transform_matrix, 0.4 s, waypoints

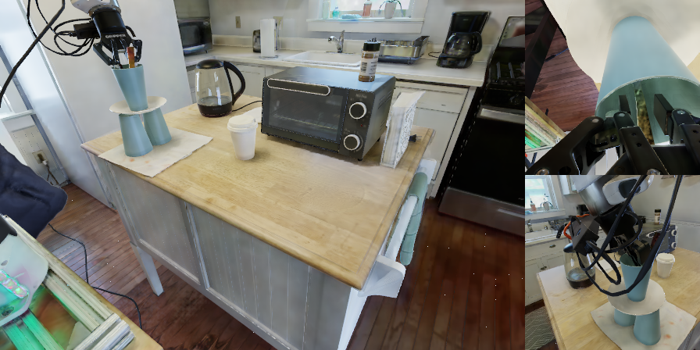R 499 232 246, -14 -42 -90, 95 -31 -1, 30. Camera 11 -564 405, 70 47 -53, 54 -84 -3
matrix: 0.270 0.952 -0.144 0.499 0.855 -0.306 -0.419 0.232 -0.443 -0.010 -0.897 0.246; gripper: 0.030

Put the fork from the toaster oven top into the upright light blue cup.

matrix: 0.262 0.956 -0.135 0.508 0.858 -0.294 -0.421 0.258 -0.442 -0.006 -0.897 0.313
